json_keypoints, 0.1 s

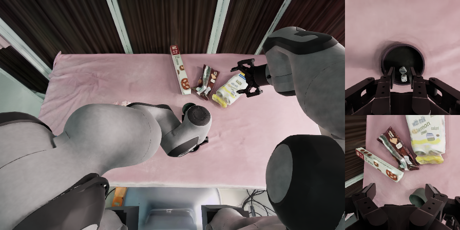R 556 -307 202, 34 54 -77, -76 -31 -57, 85. L 333 -118 38, 0 0 -100, -2 -100 0, 26. Camera 119 -53 857, 40 2 -91, -2 -100 -3
{"right": {"points": [514.8, -371.6, 293.9, 596.1, -290.1, 231.6, 516.3, -323.0, 172.4]}, "left": {"points": [332.8, -118.3, 158.0, 332.1, -140.9, 37.9, 333.2, -94.6, 38.1]}}

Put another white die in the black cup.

{"right": {"points": [514.7, -371.6, 293.9, 596.1, -290.0, 231.6, 516.0, -322.9, 172.3]}, "left": {"points": [334.1, -119.4, 155.4, 333.5, -142.0, 35.3, 334.5, -95.4, 35.6]}}
